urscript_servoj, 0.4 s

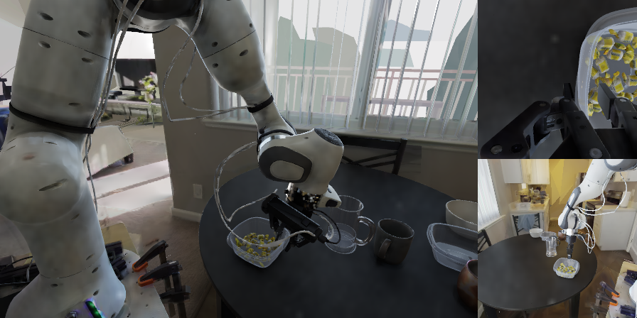R joints -2 23 -12 -131 28 143 -54, 473 -96 76, -9 22 -97, -29 93 24, 32. Camera 46 -496 584, 52 76 -40, 82 -57 0
servoj([-0.0412, 0.4067, -0.2048, -2.2941, 0.4883, 2.4978, -0.9505])
rq_move(163)

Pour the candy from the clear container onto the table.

servoj([-0.0532, 0.4648, -0.1667, -2.2986, 0.5425, 2.5843, -0.9884])
